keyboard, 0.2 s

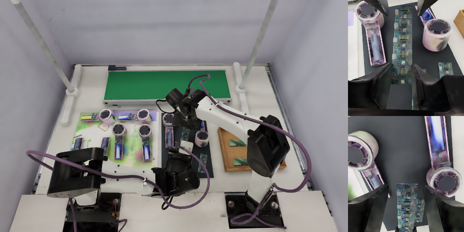R 66 749 408, 10 91 41, 98 -1 -21, 53. L 43 761 296, 21 28 94, 98 1 -22, 28. Camera 851, 1 86 52, 100 -2 0

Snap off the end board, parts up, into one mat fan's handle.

R> x40 L> x28
